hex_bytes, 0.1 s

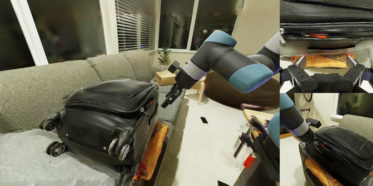R 113 247 437, -48 85 22, 41 0 91, 85. Camera 610, -1 43 90, 100 1 0

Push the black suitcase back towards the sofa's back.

77D80B8F88008547F7004
